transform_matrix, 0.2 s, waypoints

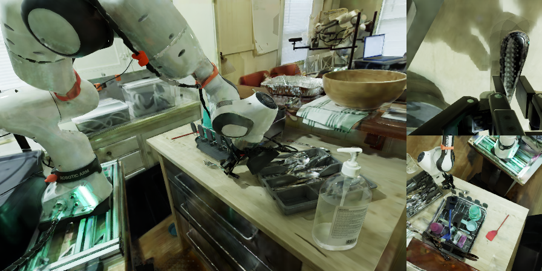R 493 -100 28, -14 43 -89, -94 -34 -1, 15. Camera 203 -671 490, 30 85 -43, 92 -38 -10
matrix: 0.307 -0.941 -0.142 0.493 -0.836 -0.338 0.432 -0.100 -0.455 -0.014 -0.890 0.028; gripper: 0.015

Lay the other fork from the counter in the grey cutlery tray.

matrix: 0.304 -0.943 -0.137 0.479 -0.827 -0.333 0.453 -0.121 -0.473 -0.024 -0.881 0.079; gripper: 0.000
